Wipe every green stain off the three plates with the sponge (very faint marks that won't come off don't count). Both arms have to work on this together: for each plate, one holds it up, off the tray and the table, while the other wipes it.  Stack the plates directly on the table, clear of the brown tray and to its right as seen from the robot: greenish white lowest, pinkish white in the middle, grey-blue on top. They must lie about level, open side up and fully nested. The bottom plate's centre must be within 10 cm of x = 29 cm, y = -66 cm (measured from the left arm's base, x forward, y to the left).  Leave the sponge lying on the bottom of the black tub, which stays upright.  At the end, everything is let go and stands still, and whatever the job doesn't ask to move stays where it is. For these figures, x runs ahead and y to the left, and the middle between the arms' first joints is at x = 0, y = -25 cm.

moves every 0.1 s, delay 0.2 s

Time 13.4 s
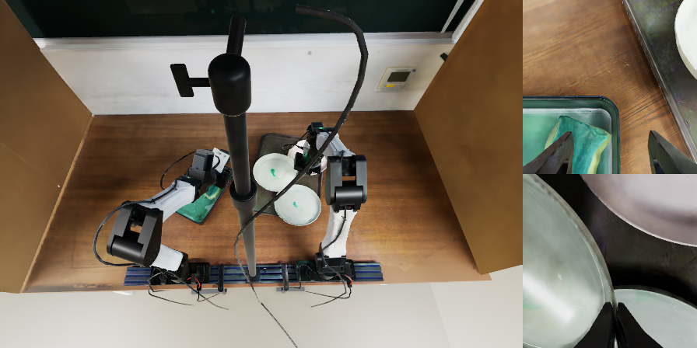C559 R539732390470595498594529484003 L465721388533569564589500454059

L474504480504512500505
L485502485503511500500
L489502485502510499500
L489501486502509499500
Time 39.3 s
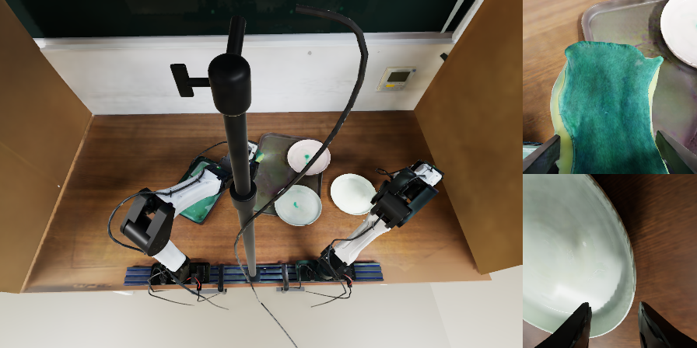C559 R613736364468594512582533453029 L491710391528568568592502460058

R476477537503495493500
R478478537503496493500
R477480539503496494500
R484482530503498495500
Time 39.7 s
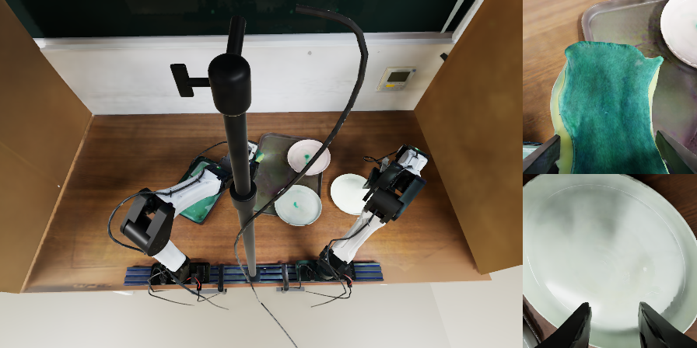C559 R604732377471595510587531461029 L491710391528568568592502460058

R483486529501498495500
R480490530500497496500
R475491537500495496500
R480493527500496497500
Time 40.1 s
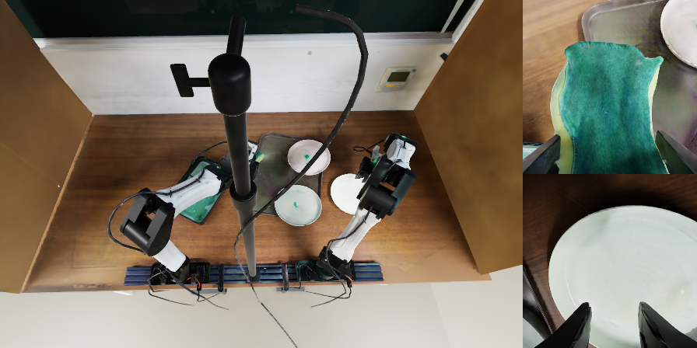C559 R598728387475596511590528466029 L491710391528568568592502460058

R481494527500497496500
R479492530500497496500
R475492535500496496500
R479493528500496496500
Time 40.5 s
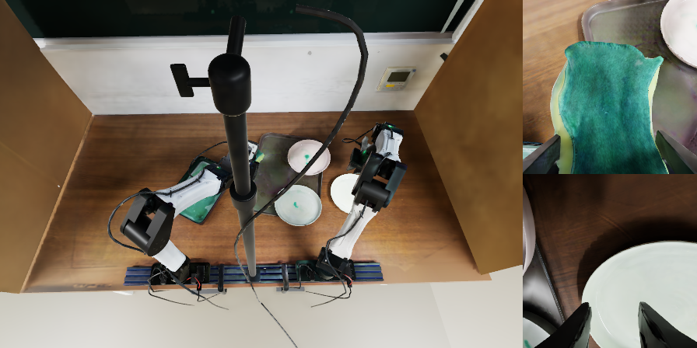C559 R592728395476597509592526470029 L491710391528568568592502460058

R483493524500497496500
R486493522500498496500
R486493522501498497500
R485494519501498497500
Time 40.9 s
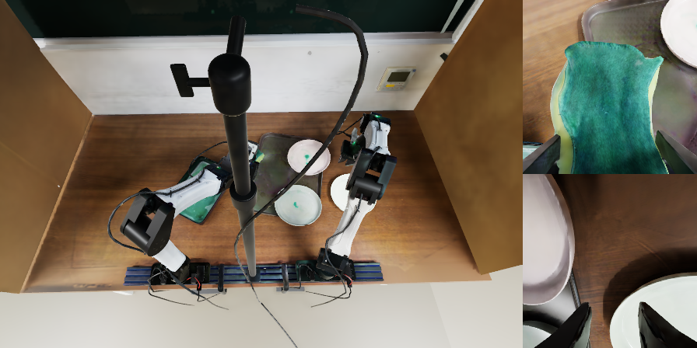C559 R585727404477597507594524475029 L491710391528568568592502460058

R488494516501498497500
R490493514501498497500
R493494510
R494495509
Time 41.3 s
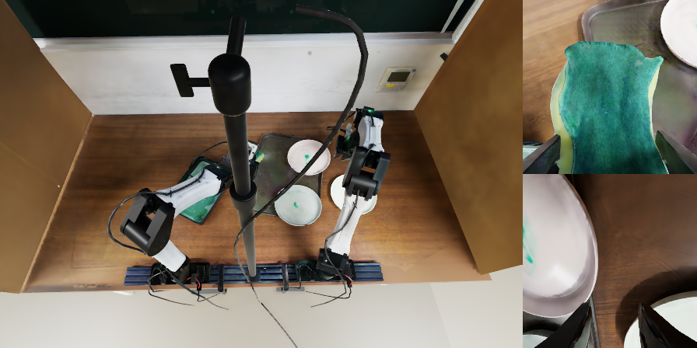C559 R581727409478597507595523477029 L491710391528568568592502460058

R493494510
R492494511501498498500
R491494511501498498500
R491495510501498498500
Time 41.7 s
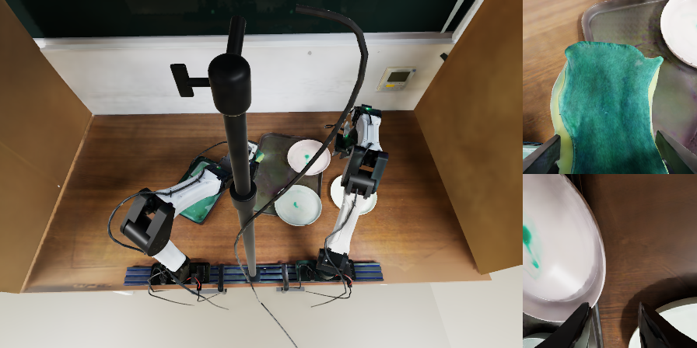C559 R580727411479597507595522477029 L491710391528568568592502460058

R494495508
R496495505
R497495504
R497495504
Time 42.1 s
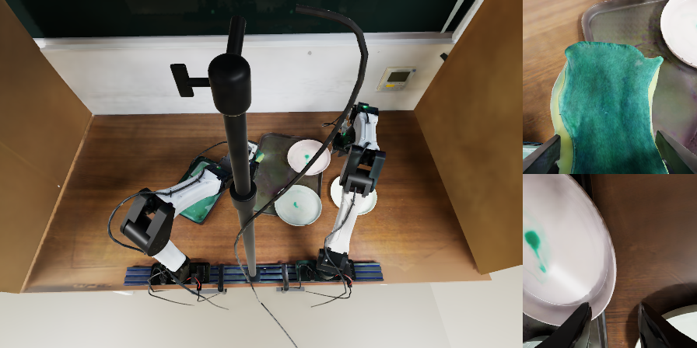C559 R579727412479597507595522479029 L491710391528568568592502460058

R497495504
R497495504
R497496503
R498497502
hold
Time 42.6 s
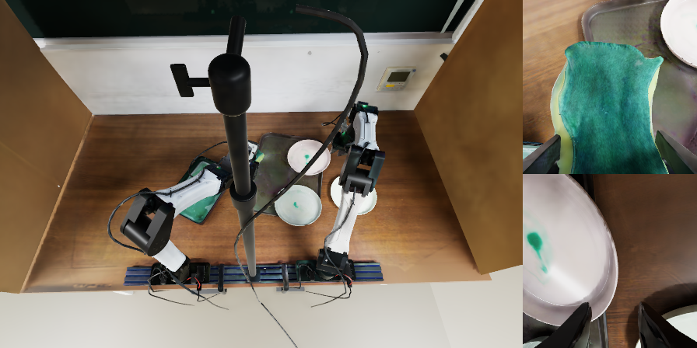C559 R578726413480598507595521479029 L491710391528568568592502460058

hold
hold
hold
hold
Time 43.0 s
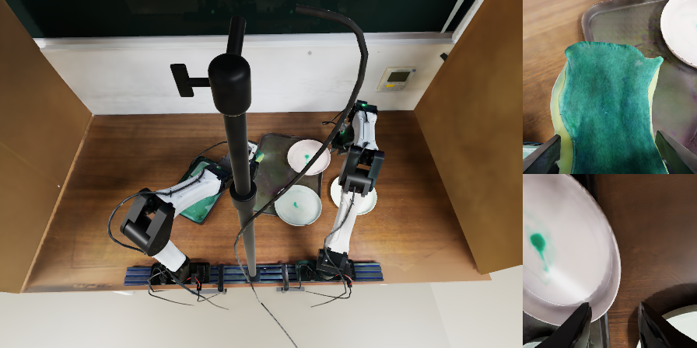C559 R578725413480598507596521479029 L491710391528568568592502460058

R499506500
R499512500
R497521498
R496528494
R496528492496500500500
R497521492497500500500
R497519494
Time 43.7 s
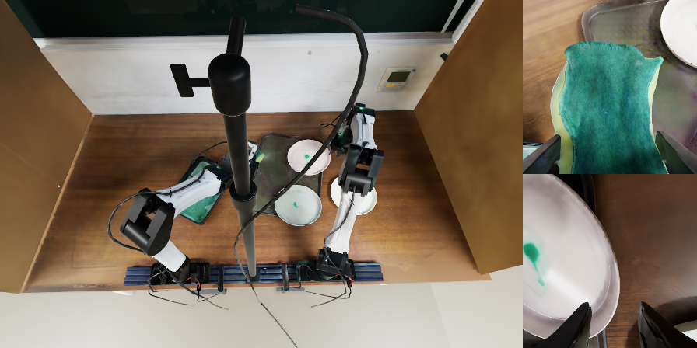C559 R578731414481598508596520480029 L491710391528568568592502460058

R498518493
R498517493
R498517493497500500500
R497517493497500500500
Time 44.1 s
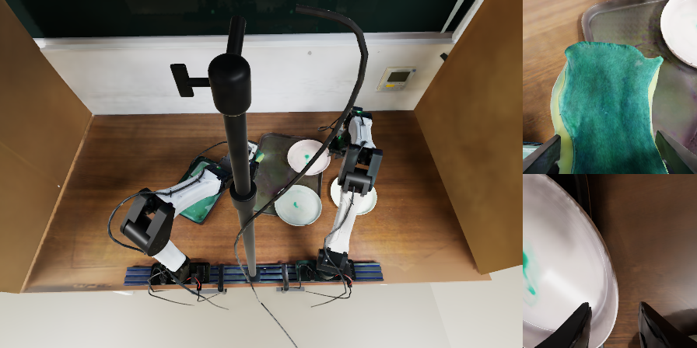C559 R577735415481598509596520480029 L491710391528568568592502460058

R497515493
R498514493497500501500
R498514493497500501500
R499513493
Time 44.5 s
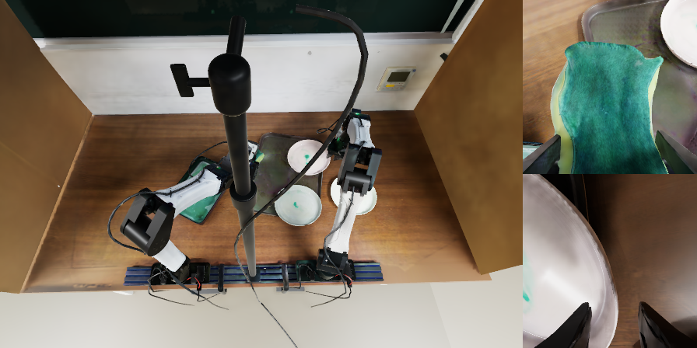C559 R577737414482598508596520480029 L491710391528568568592502460058

R499511493
R499509493
R499509494
R499509494
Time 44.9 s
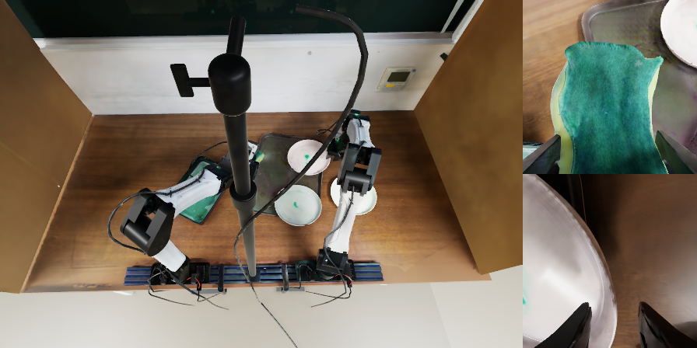C559 R577738414482598508596520480029 L491710391528568568592502460058

R499509494
R499507494
R500504497
R500501499
hold
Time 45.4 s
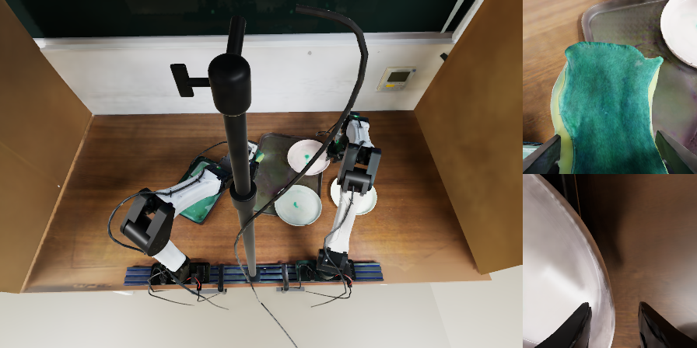C559 R576740413481598506596520479029 L491710391528568568592502460058

hold
R500500500500500500470
R500500500500500500470
R500500500500500500491
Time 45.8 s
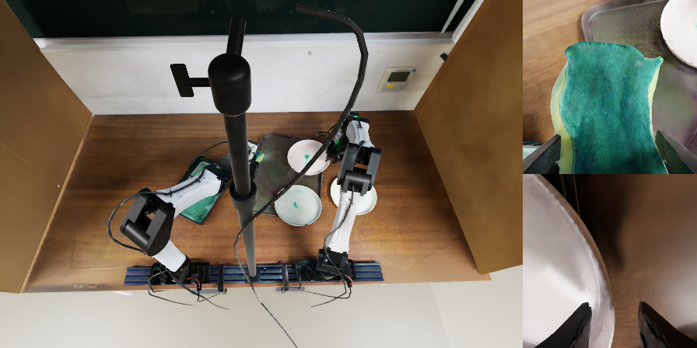C559 R576740413481598506596520479019 L491710391528568568592502460058

hold
hold
hold
hold
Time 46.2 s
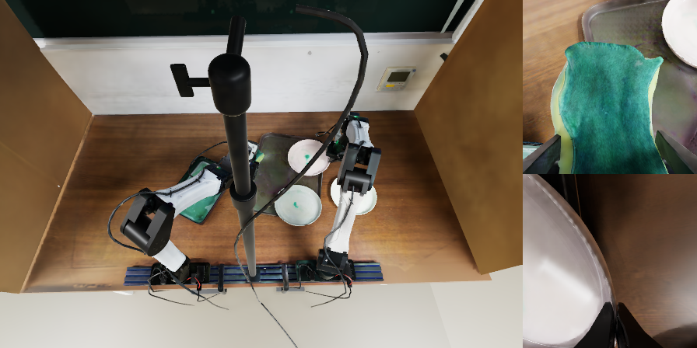C559 R576740413481598506596520479003 L491710391528568568592502460058

hold
R500495500
R500490500
R500478500
R501465502
R494456503504499500497
R486453503507499501497
R473459494507497502497 L504500501
R463459490508496503497 L509501502
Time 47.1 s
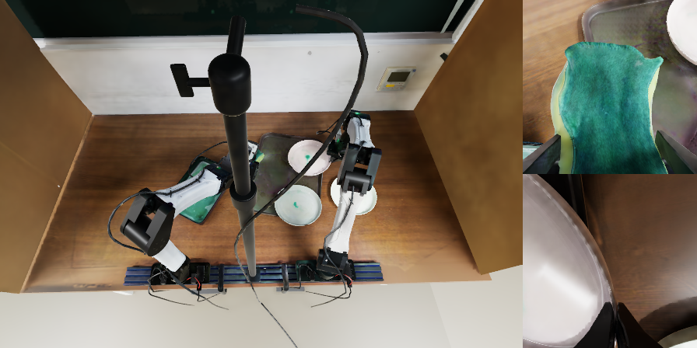C559 R575736409480598499596519478003 L491710391528568568592502460058

R459463485508496504497 L513501503
R458470485507496506497 L523501506
R458475482506497507497 L534501508
R457476482506497507497 L541501510
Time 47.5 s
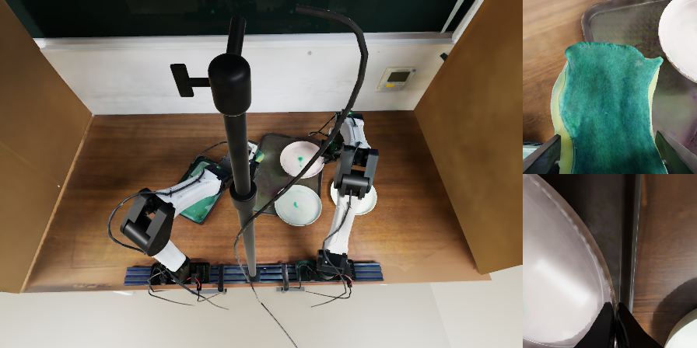C559 R566731405480598500597520483003 L492710391528568568592502460058

R466476488506498506497 L530501509
R466475489506498506497 L530504509
R467477489507498506497 L532506510
R466477487506498506497 L535507509
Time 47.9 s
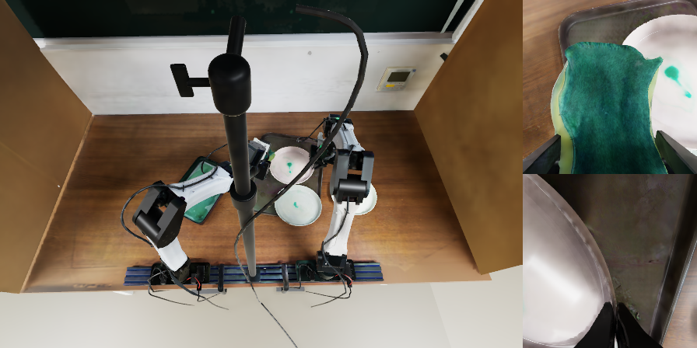C559 R554730398476597499596523487003 L503711393530568567591501459058

R470477490506498506497 L529507507
R477477495506499506497 L522508506
R482479497506500506497 L518509506
R485479498506500505497 L516511505
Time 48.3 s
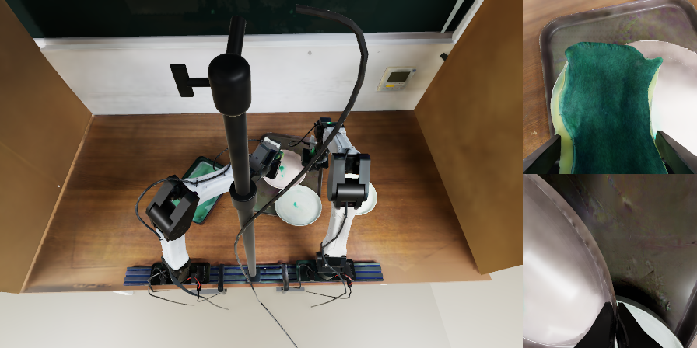C559 R547730394475597499596525490003 L511712395530568567591501459058

R486479499505499505497 L515510504
R486479500506499505497 L515508505
R487479500506499505497 L515505505
R489479500506499504497 L514506505
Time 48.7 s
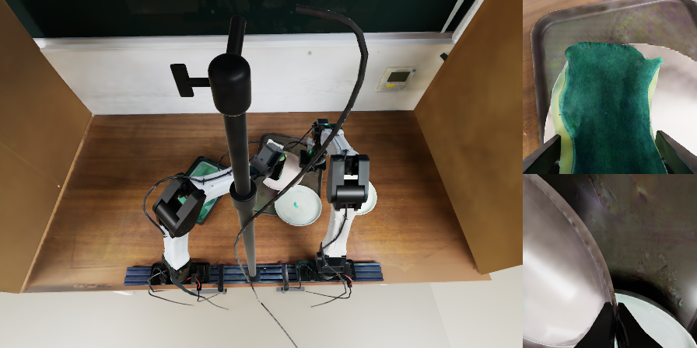C559 R544730393473596499596527491003 L514716395528569567591502459058

R491479502506500504497 L513507505
R492479503506500504497 L512508504
R492480503506500504497 L510506504
R492480503506500504497 L509503504
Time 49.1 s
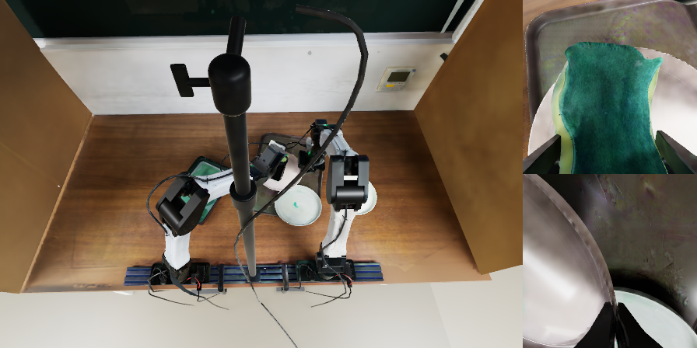C559 R543730392473596499596527491003 L515717395529569567591501460058

R493482502505500504497 L509502503
R495489501502500503497 L509502503
R497497500 L509502503
L507502502
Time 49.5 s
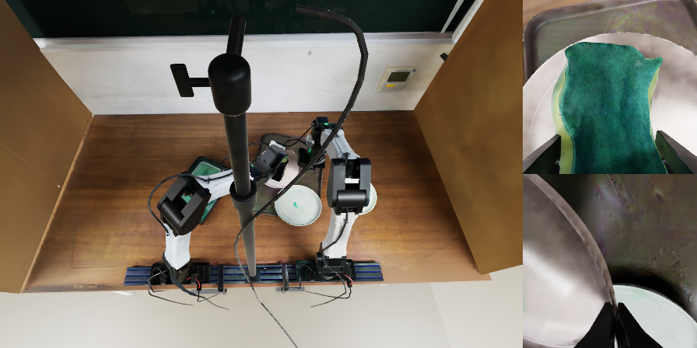C559 R542725393470595504595530492003 L516718395528568567592501460058

L503501502
L501499502
hold
hold
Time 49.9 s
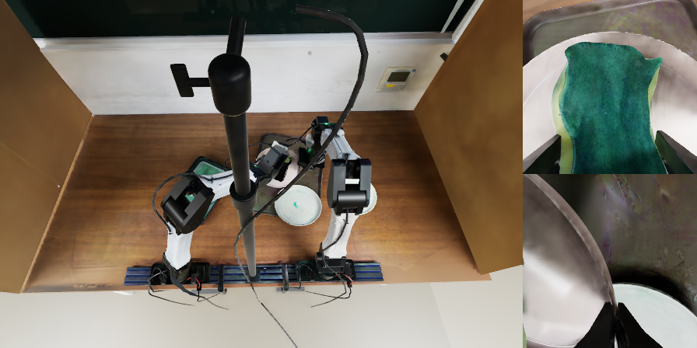C559 R541724393469595504595531492003 L517719396528568568592502461058

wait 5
R501500502
R501500502
R500500502
hold
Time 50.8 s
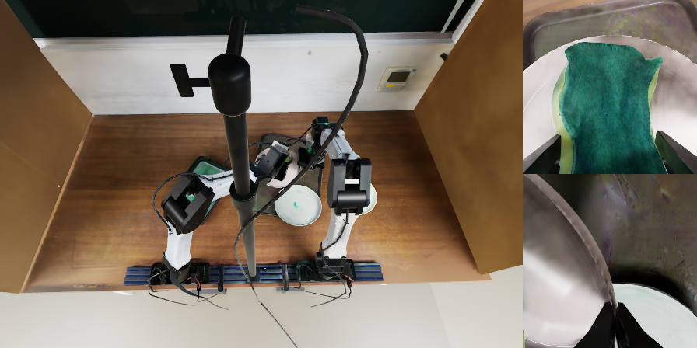C559 R541724393469595504595531492003 L517718396527568568592502461058

hold
hold
R501502500
R501502500
R501502500
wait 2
L502510502
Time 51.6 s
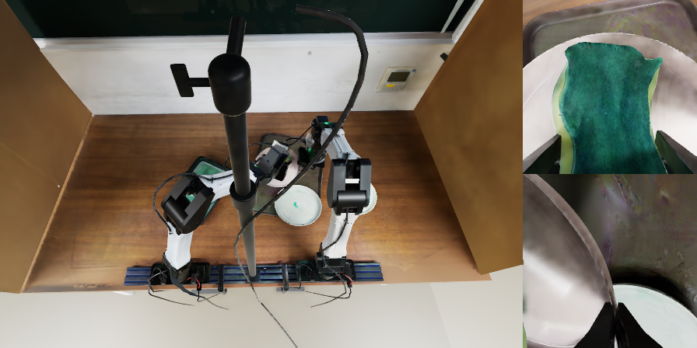C559 R541724393469595504595531492003 L517718396527568568592502461058

L504522504
L498523508496503500500
L490521509493505501500
L484511504494508499500
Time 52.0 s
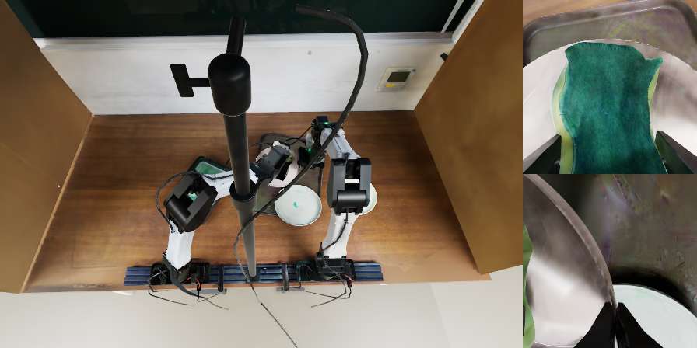C559 R541724393469595504595531492003 L519722398528567568592501461058

L478508502496508498500
L484509492502509498500
L489509481506509499500
L498508476505508503500
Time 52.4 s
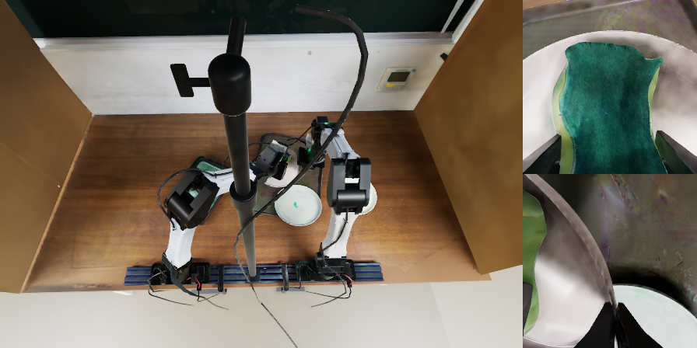C559 R541725393470595503595530491003 L518724399537566565589496454058

L506508475502508507500
R499498501 L510509480498509511500
R498498501 L512509485494510513500
R497498501 L507508498493510510500
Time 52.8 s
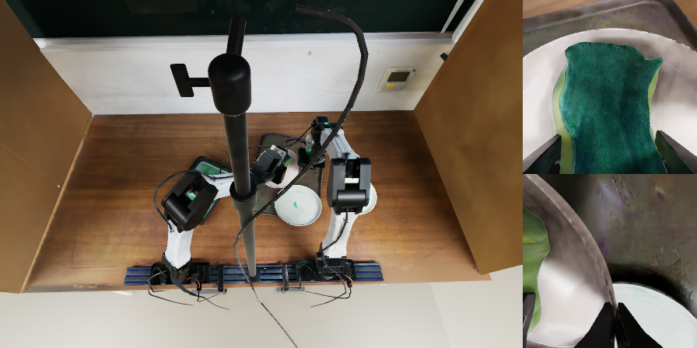C559 R542725393471596502595529492003 L520725395540564566585500448058

R497498501 L506509507494510507500
R498498501 L500512512497510501500
R498498501 L496513515499511496500
R498498500 L485513514500511492500
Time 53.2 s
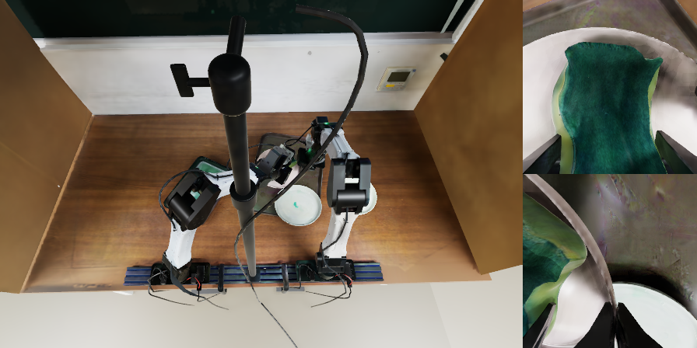C559 R542725393471596503595529492003 L523724396540569560581505441058

R497498497 L476515510500510492500
R497500496 L471517499497510497500
R497500494499497501497 L467517492494509502500
R497500495499497501497 L470517484492507509500
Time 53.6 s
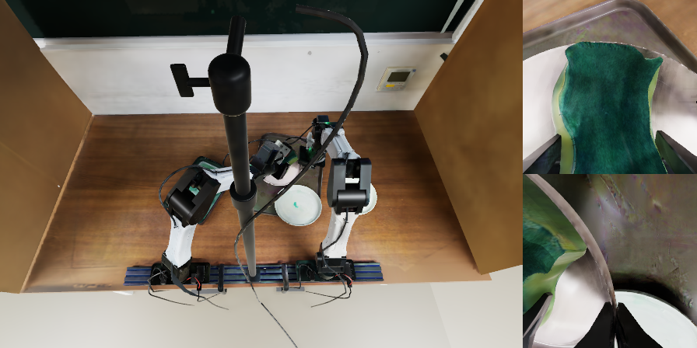C559 R542725395471595506595530490003 L523724401554561558575498433058

R498500496 L475517478491506513500
L486517474494506513500
L497515474498507511500
R502500503 L505514479503507506500
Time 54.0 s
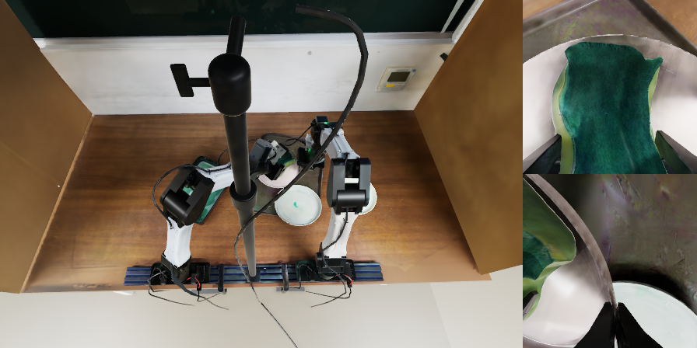C559 R541725392469595502595531493003 L519724398556566550568498427057

R502499503 L511513479506508502500
R501499503 L509515485504510500500
L502518491501510500500
L497520502495511503500
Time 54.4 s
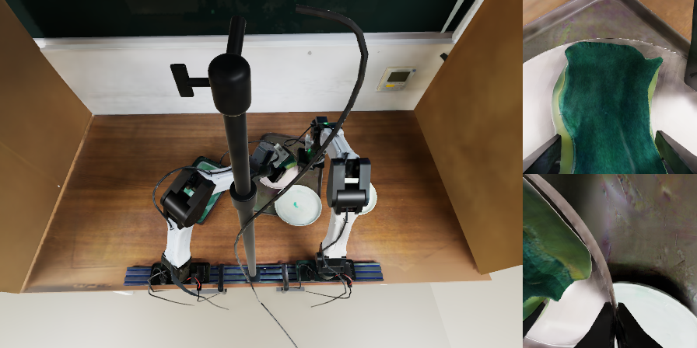C559 R541725392470595502595531493003 L522724397557563553566504425057

L496522507489512505500
L487499501490506504500
L477479493494500503500
R499499498 L470458492496491502500
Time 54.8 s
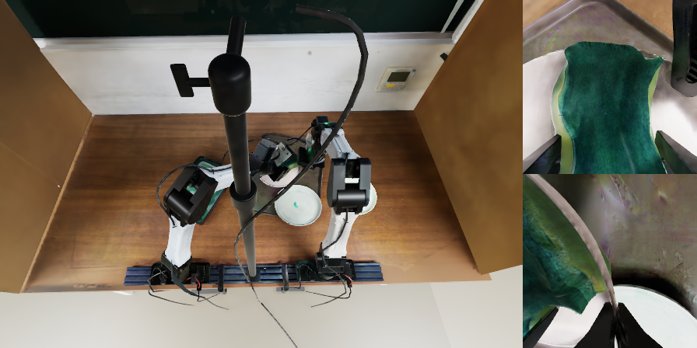C559 R541725393469595504595531491003 L524724398561564546559503419057

L468438497499484500500
R503500500501499497497 L478443504503485497500
R503500500501499497497 L487458509505489496500
R503501499 L491480506503493497500
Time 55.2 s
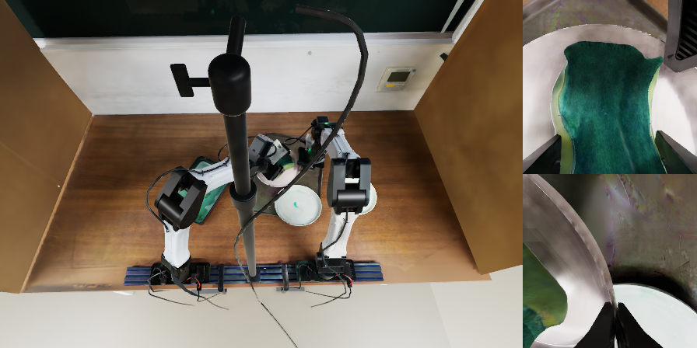C559 R541724393467594503594533491003 L517714395554570546564500423057

R503502499 L491493502501496499500
R503503499 L500500500500500500500
R503503499 L500500500
R502503499
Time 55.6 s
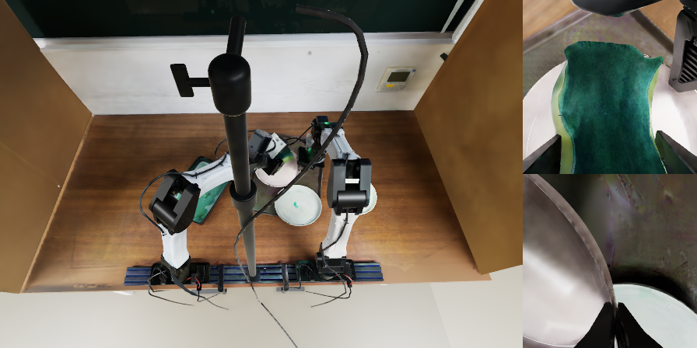C559 R541724393469595504595531492003 L517711396553569549567501426057

R501502499 L498499502
L498499502
L498499502
L498499502
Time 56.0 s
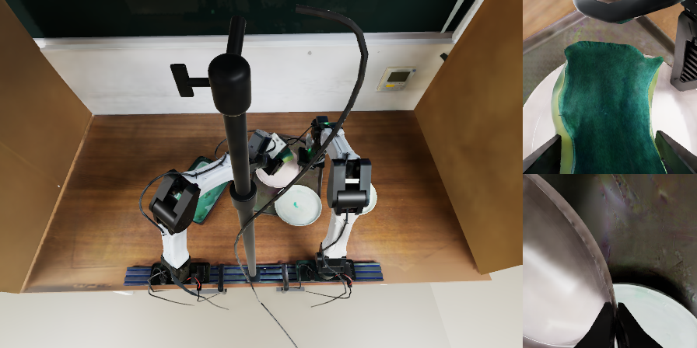C559 R541724393470595504595530492003 L517711396553569549567501426057

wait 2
R506501498500501501497 L496499500500498500500
R513501495500503501497 L492500499500496500500
R526501491500505501497 L485500497500493500500
R538500489500508501497 L478500495500490500500
R539499490501508501497 L474500493499489500500
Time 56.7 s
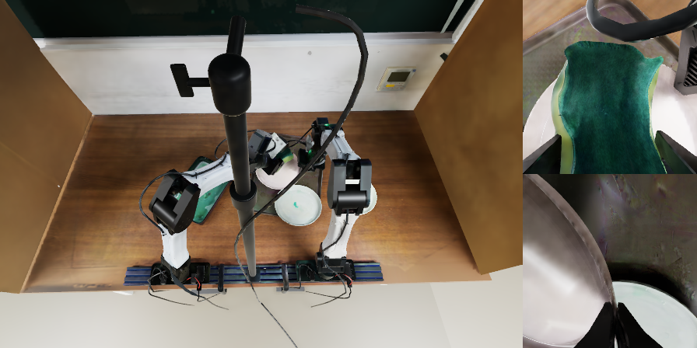C559 R544725391470595503595530491003 L516711396553568550568501427057

R538500489501507501497 L471496493500487499500
R538500488501506502497 L468492494501486499500
R541501486500507502497 L465494493501485499500
R531500490500505502497 L472495495501487499500
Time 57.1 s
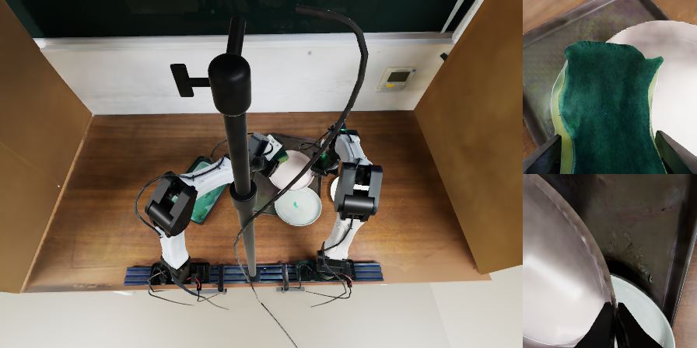C559 R557726386471595506594530482003 L511712395548569554574501433057

R529500489500505502497 L471497495500487499500
R532500487500505502497 L470498494500486499500
R539501484500507503497 L465498493500485499500
R529500488500506503497 L471497494501487499500
